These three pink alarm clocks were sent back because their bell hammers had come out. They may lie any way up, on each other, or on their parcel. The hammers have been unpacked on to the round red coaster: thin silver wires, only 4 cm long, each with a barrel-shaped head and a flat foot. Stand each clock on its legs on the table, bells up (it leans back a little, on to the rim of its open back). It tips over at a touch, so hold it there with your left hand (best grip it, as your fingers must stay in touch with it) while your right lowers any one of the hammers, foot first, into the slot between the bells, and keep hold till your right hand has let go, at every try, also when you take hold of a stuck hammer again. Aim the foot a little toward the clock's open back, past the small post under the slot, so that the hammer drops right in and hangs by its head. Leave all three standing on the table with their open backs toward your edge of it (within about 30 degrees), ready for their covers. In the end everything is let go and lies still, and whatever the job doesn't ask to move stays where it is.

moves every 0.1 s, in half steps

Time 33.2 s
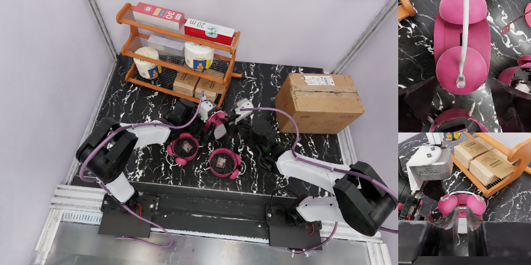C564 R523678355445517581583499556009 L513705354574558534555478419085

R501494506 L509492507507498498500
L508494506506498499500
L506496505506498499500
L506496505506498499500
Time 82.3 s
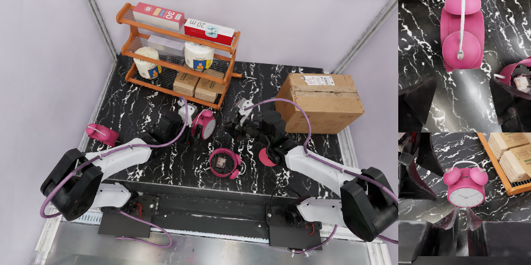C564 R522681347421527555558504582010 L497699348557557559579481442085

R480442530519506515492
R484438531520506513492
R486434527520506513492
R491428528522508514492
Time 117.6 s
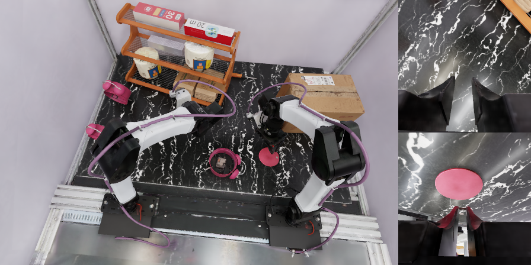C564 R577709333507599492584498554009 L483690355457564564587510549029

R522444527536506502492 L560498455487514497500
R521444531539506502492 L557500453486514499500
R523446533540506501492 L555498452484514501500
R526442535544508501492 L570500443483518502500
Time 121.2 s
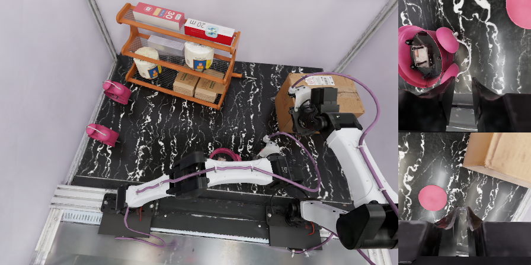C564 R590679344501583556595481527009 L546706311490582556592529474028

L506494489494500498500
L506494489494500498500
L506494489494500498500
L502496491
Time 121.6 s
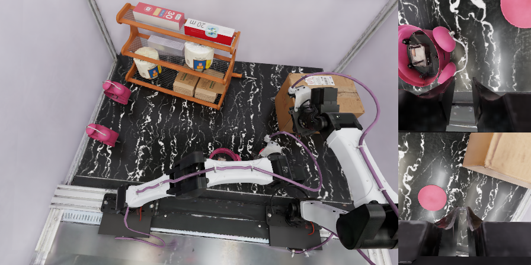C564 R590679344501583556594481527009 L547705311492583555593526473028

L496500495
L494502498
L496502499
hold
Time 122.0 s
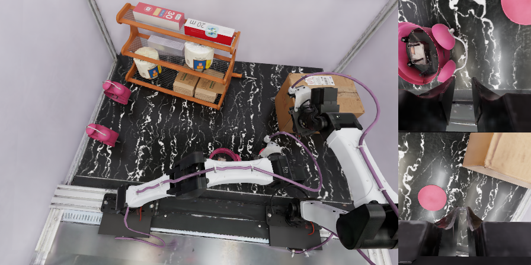C564 R590679344501583556594481527009 L547705310492584554593526473028

hold
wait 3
L504506508500500497500
L509514515498500493500
L510522520498500493500
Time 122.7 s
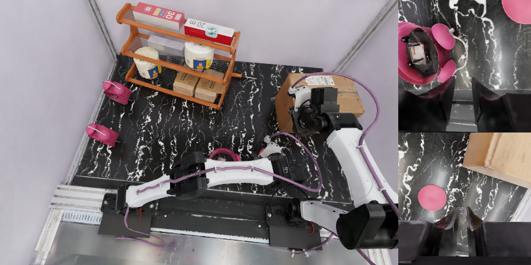C564 R590679344501583556594481527009 L547706310491584553592527473028

L508530526496498495500
L505532529
L503532535
L497530530
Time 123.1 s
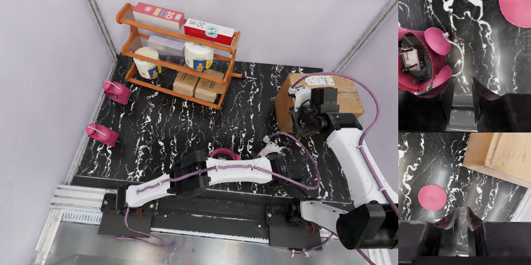C564 R590679344501583556594481527009 L548710312493585553592526472028

L499528527
L500526523
L500526523
L499522522
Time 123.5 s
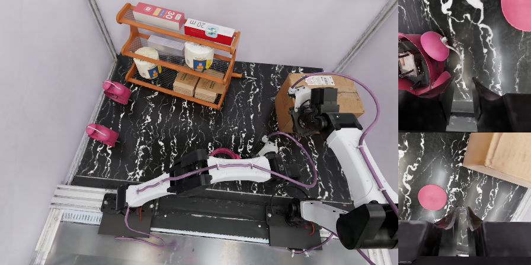C564 R590679344501583556594481527009 L548712313493585552592525471028

L499520524
L499520524
L496526525
L494528524
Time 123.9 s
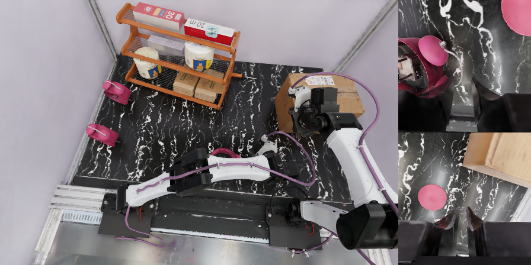C564 R590679344501583556594481527010 L548714314493585552593525471028

L496522522
L498516519
L498514516
L496514515
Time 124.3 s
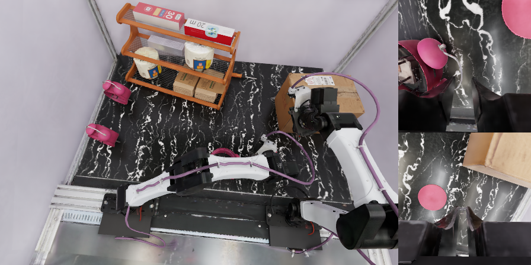C564 R590679344501583556594481527010 L548715315494585552593525471028

L495514514
L493514515
L495512514
L498506509
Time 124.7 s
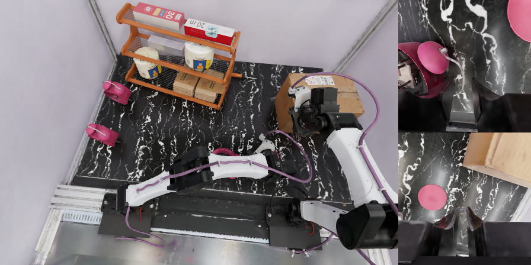C564 R590679344501583556594481527010 L547716317493585552593525473028

L502500504
hold
hold
hold
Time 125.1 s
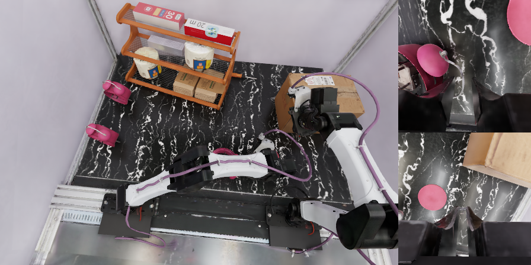C564 R590679344501583556594481527010 L547717317493585552593524473028

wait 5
L500498500500500500494
L500498500500500500494
L500498500500500500488
L500498500500500500488
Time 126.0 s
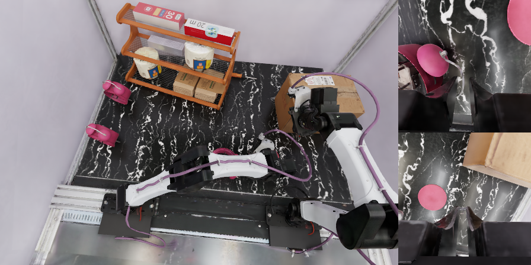C564 R590679344501583556594481527010 L547717317493585552593524473018

L500498500500500500489
L500498500500500500492
L500498500500500500493
L500498500500500500495
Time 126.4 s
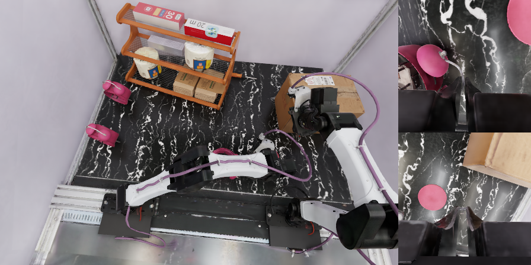C564 R590679344501583556594481527010 L547717317493585552593525472007

L500498500501500498495
L500498500501498498495
L500498500501498498495
L500498500501498498495
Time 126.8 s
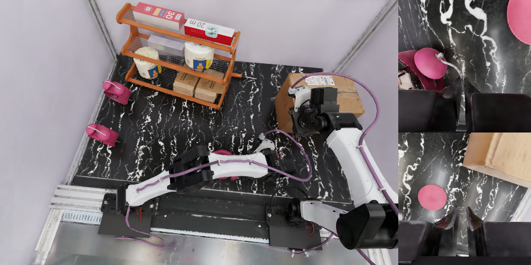C564 R590679344501583556594481527010 L547717317493585552593525472005

L500498500501498498504
hold
hold
hold
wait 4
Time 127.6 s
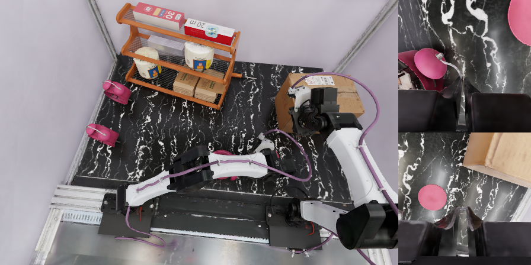C564 R590679344501583556594481527010 L547717318493585553593525473005

L500484500498500496500
L500468500496500492500
L498442499494500485500
L500416497494502478500
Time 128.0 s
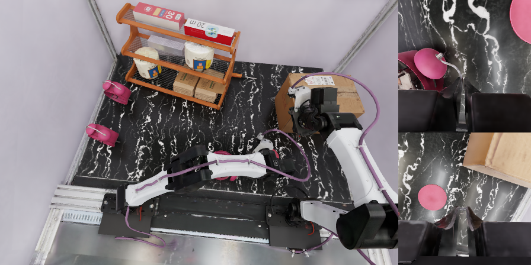C564 R590679344501583556594481527010 L546716317494586551594522473005

L495382504492502468500
L490358510492502461500
L478346516491504455500
L471348521491506450500
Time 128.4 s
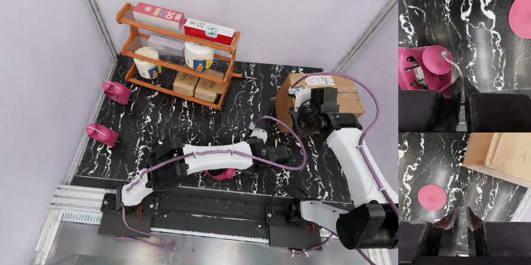C564 R590679344501583556594481527010 L541701317504588547596509475005

L461366521492508448500
L457382523492510445500
L471412521494510452500
L491434518497512458500
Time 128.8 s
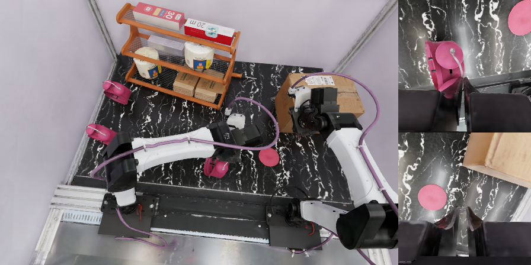C564 R590679344501583556594481527010 L527685320521589541597487479004

L512450517501512466500
L522460514503514470500
L522460514504512472500
L522460514505510474500
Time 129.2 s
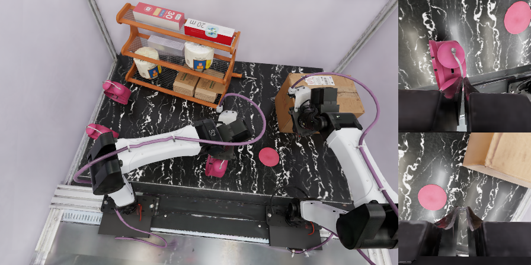C564 R590679344501583556594481527010 L524683320528588539595479478004

L519460515505510474500
L519460515505510474500
L516460515505510474500
L519462515506510476500
